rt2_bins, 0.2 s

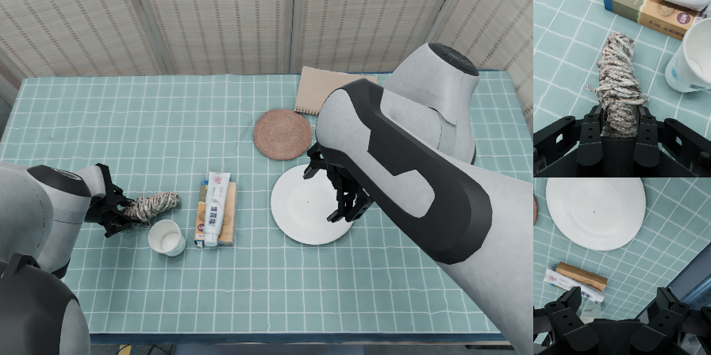R 467 -75 218, -22 37 -91, -87 -50 1, 85. L 463 340 46, 18 -38 -91, -91 -42 0, 34. Camera 223 -6 860, 39 5 -92, 7 -100 -2

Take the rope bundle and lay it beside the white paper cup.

0 128 128 128 128 128 128 0 128 129 116 128 128 128 233
